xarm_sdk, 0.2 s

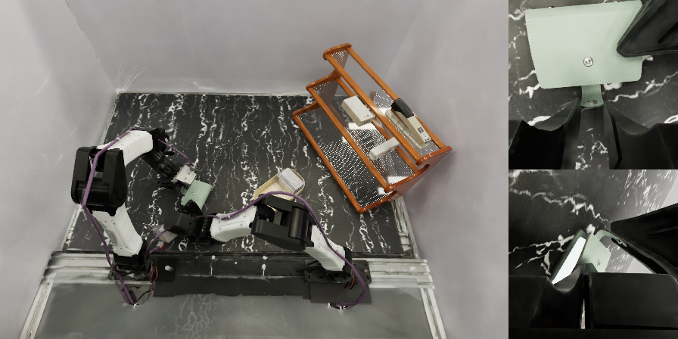R 213 183 29, 64 50 -58, 45 37 81, 0. L 273 218 31, -24 -52 -82, -92 39 3, 22. Camera -179 -40 931, 51 0 -86, 1 -100 1
right.set_servo_cartesian([212.6, 183.5, 29.4, 125.7, 0.4, 128.4])
right.set_gripper_position(0)
left.set_servo_cartesian([273.0, 218.5, 31.4, 178.2, -34.9, -112.0])
left.set_gripper_position(203)

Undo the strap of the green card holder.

left.set_servo_cartesian([275.1, 217.5, 27.2, 178.8, -34.7, -112.0])
left.set_gripper_position(166)
